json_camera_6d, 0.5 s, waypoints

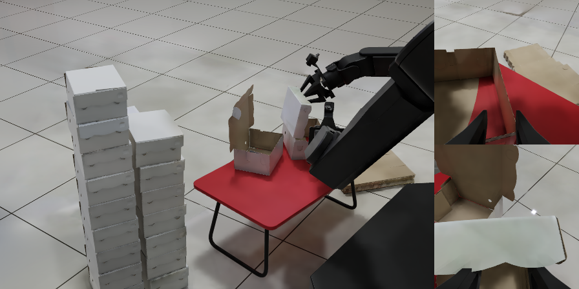R 257 -143 1691, -83 52 22, -7 -48 87, 40. L 322 -30 1650, 12 -16 98, 99 5 -11, 24. Camera 871, -1 -87 -49
{"right": {"position": [0.257, -0.143, 1.691], "rotation": [-0.555, -0.709, -0.436, -0.071, -0.481, 0.874], "gripper": 0.040}, "left": {"position": [0.322, -0.030, 1.650], "rotation": [0.031, -0.985, -0.169, 0.992, 0.051, -0.112], "gripper": 0.024}}

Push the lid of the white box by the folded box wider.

{"right": {"position": [0.219, -0.148, 1.681], "rotation": [-0.612, -0.664, -0.429, -0.088, -0.482, 0.872], "gripper": 0.040}, "left": {"position": [0.325, -0.020, 1.650], "rotation": [0.031, -0.988, -0.150, 0.992, 0.048, -0.116], "gripper": 0.024}}
